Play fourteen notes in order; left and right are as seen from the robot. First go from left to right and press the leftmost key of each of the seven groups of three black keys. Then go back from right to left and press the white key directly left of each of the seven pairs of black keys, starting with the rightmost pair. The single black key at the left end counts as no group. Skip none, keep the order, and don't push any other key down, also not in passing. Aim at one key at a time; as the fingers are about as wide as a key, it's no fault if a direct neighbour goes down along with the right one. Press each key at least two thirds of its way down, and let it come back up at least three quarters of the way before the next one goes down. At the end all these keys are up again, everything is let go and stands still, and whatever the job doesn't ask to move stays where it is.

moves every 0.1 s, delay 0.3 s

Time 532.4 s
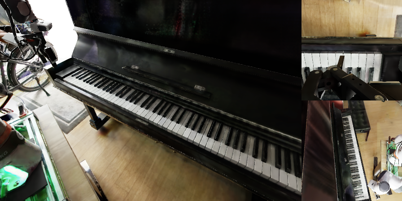C544 R365603421500600499415501552087e384465330

R499499503
hold
hold
hold
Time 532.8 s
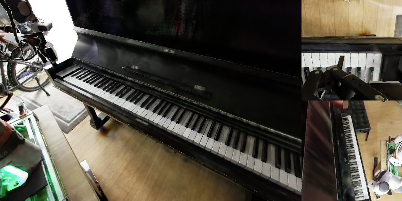C544 R365603422500600499415500552087e384465331

hold
hold
hold
hold
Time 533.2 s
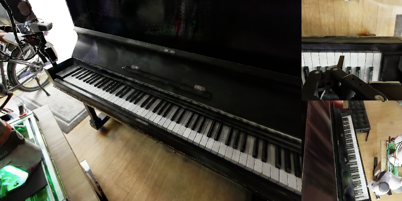C544 R365603422500600499415500552087e384465331

hold
hold
hold
hold
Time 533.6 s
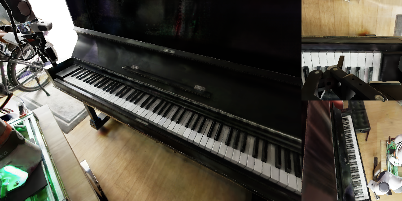C544 R365603422500600499415500552087e384465331

hold
hold
hold
